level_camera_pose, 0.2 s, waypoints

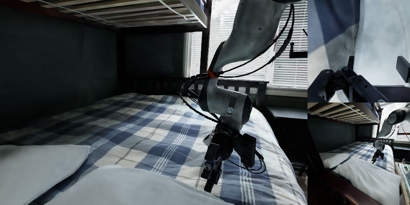R 155 353 500, -50 47 -73, -27 -88 -38, 66. Camera 454, 0 21 98, 100 0 0
R539588375450547427473412462066

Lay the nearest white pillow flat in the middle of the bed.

R537589372450548428473412461066
